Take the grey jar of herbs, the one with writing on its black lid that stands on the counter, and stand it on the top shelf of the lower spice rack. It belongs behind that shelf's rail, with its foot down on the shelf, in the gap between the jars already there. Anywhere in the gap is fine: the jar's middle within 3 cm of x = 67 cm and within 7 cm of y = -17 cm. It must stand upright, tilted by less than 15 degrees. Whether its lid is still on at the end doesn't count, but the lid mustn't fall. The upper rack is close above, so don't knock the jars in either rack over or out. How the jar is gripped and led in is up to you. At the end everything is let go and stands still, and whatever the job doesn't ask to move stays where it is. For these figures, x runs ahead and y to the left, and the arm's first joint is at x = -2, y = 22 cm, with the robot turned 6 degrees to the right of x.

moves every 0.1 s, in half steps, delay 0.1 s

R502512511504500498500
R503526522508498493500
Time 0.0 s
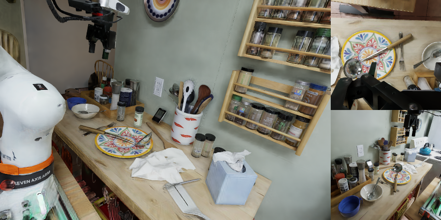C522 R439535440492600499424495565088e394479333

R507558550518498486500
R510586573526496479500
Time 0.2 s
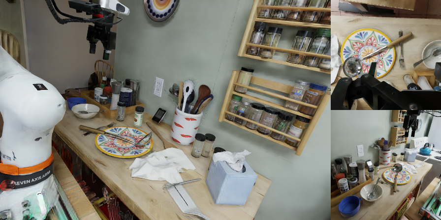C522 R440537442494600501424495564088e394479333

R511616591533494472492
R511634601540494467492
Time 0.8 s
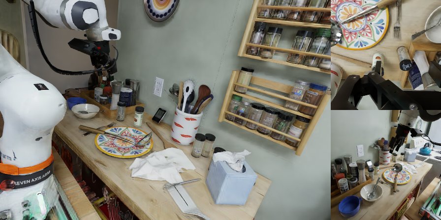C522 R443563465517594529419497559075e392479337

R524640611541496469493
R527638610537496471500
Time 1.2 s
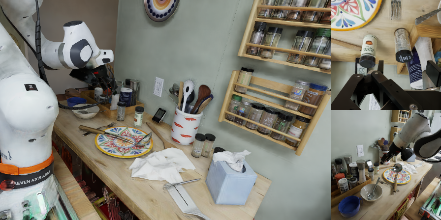C522 R446582480533582548418500557068e392475358

R511580581526496485500e471542678
R509564572521496488500e466550648
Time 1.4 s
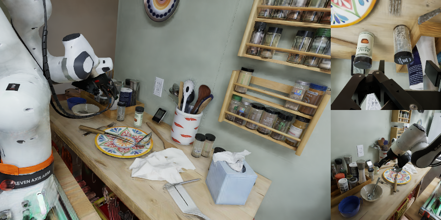C522 R447589485536577553417501556065e390476370

R505544554514498491500e476540605
R508526533508500493500
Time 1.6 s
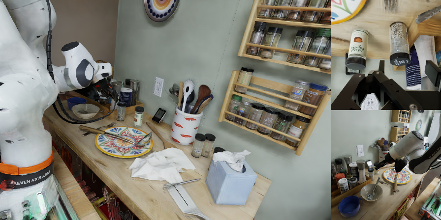C522 R447594489537573557416500555065e389479380

R510506520504500495500
R506494515504498495500
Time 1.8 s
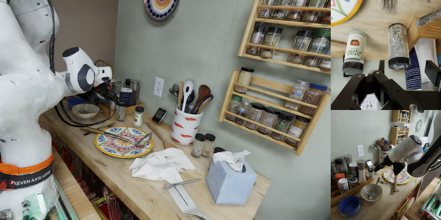C522 R447597491538572558417499555065e388481385

R509492512
R510492510
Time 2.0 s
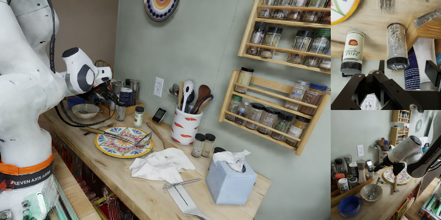C522 R446597492537572558416499555065e388481385

R510494507
R506496505
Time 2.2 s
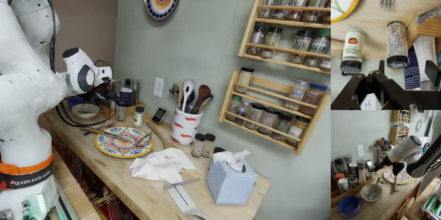C522 R447596492538571559416499555065e388481386

R503498502
hold
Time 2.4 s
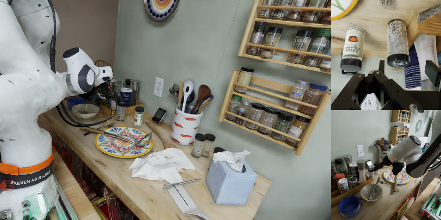C522 R448596493538571559416500555065e388481386

hold
hold
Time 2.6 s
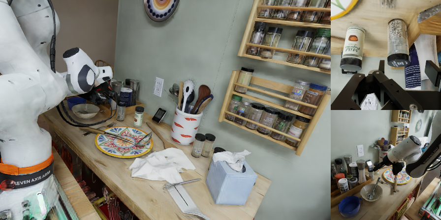C522 R448596493538571559416500554065e388481386

hold
hold
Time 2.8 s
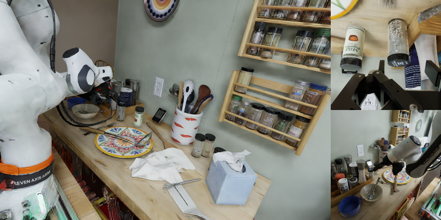C522 R448596493539571559416500554065e387482386

hold
R504508505
R508516513
R520532527
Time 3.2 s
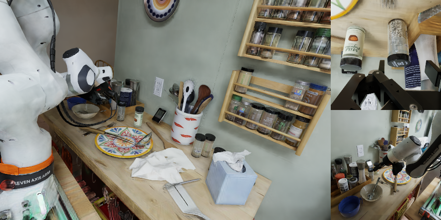C522 R448596493539571559416500554065e388482387

R527544540
R534552551
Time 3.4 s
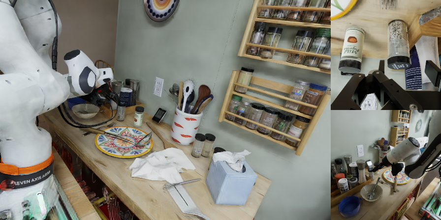C522 R449598494539571559416500554065e388483391

R537558558
R535556556
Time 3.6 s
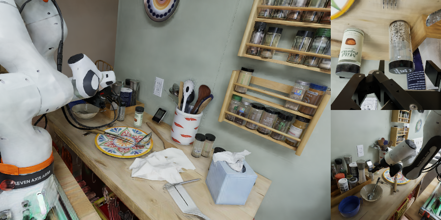C522 R451602497539571559416500554065e390485397

R529554554
R521544546
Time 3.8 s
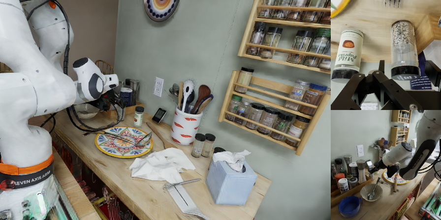C522 R455606501539571559416501555065e392488403

R513534540
R504520528
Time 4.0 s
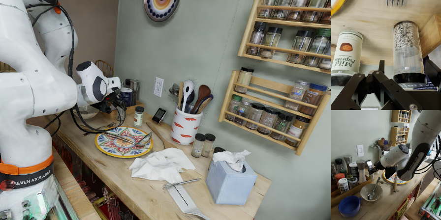C522 R457610503539571558417501555065e392491408

R499508522
R494500515
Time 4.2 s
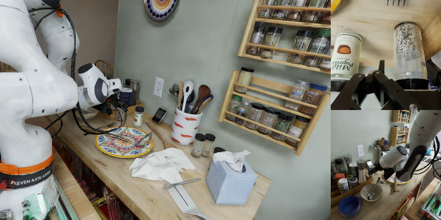C522 R458612505540571558417501555065e392493410

R493498512
R493496510503498502460
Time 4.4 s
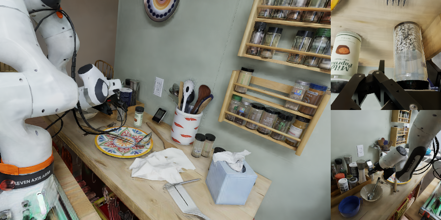C522 R458612505540571558417502555065e392494411

R493496510502498504460
R497496508502500501460
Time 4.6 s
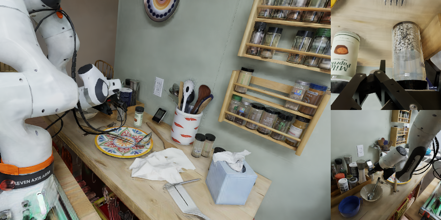C522 R457612506539571559416501555058e392494411

R499496504502500501460
R502496501500500500460
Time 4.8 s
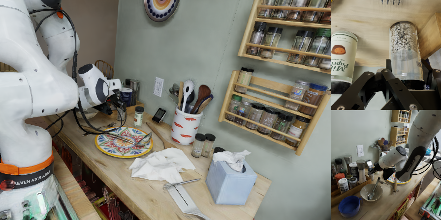C522 R457612506539571559416500555046e392494411

R502496501500500500460
R502496501500500500460
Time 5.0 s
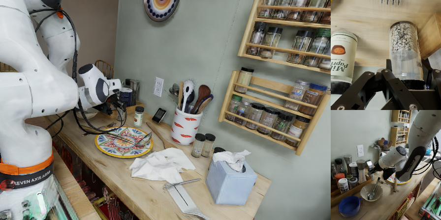C522 R457612506539571559416500555046e392494411

hold
hold
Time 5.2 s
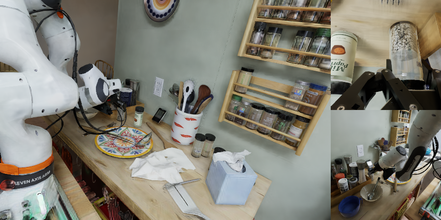C522 R457612506538571559416500555046e392494411

hold
hold
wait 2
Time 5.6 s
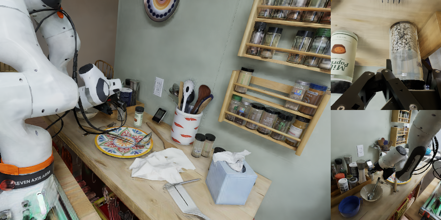C522 R457612507539571559416500555046e392494411

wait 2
R500484497
R501468496
R502426491
R498394486
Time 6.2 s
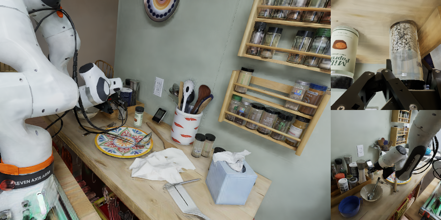C522 R458609507540570560417500555046e392493410

R498364473
R496354459497498508490
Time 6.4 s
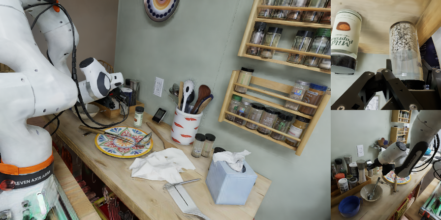C522 R460600508542568560417502555046e391490405

R505370441494500511490
R501420438493500512490
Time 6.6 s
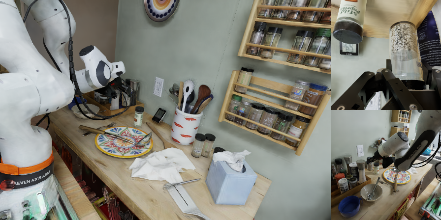C522 R462586508543566561417503556046e392483395

R512430431493500512490
R535430416493502510490
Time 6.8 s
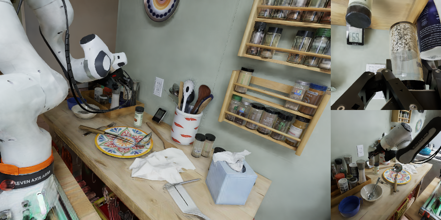C522 R463577504543567560417502556046e394478385

R561410403495504506490e535462364
R586406387496506505490e533470357
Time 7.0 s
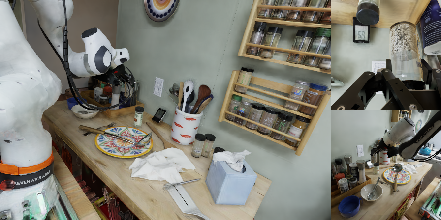C522 R466571499542568559418501557046e397475377

R602406371499506502490e528480353
R618408361500506500490e521490356
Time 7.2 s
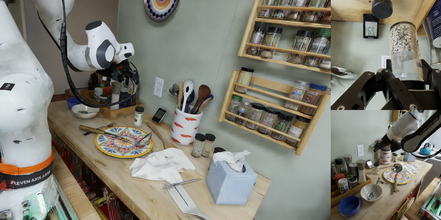C522 R473565493542569559419500559046e400473369

R624406353501506498490e509500359
R621408353502506497490
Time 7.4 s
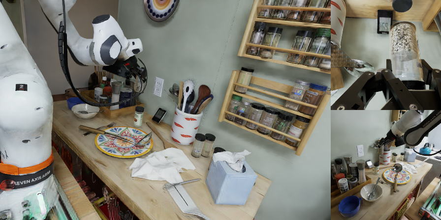C522 R483558485544569558420500560046e403471361

R609414362505504496490
R599420372506502495490
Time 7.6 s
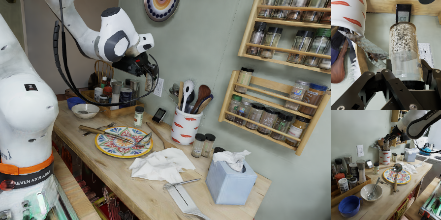C522 R495551474546568557422500563046e404471353

R599428379506500495490
R602432384506500495490
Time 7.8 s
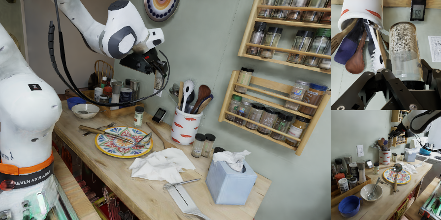C522 R506544464549566557424500564046e405472346

R607434391508498496490
R613434397509496494490
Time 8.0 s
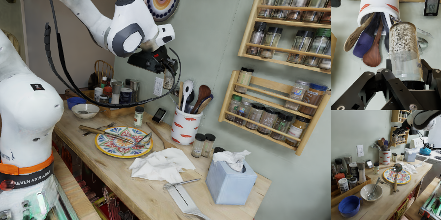C522 R515539455551564557425501566046e406473340

R619432405510496493490
R625434411510494493490
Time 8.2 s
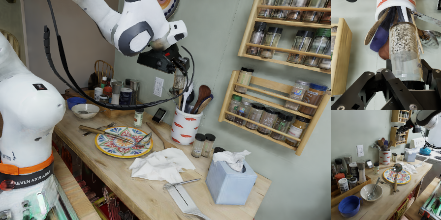C522 R525535445553562558425501567046e409474335

R627436415513494492490
R630436420513492492490
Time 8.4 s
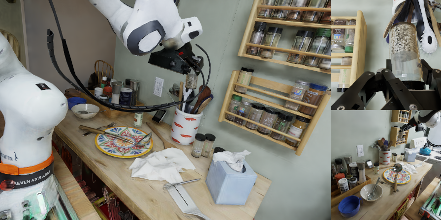C522 R536530437555559559426501567046e413475331

R632436422514492491490
R632434424514490491490
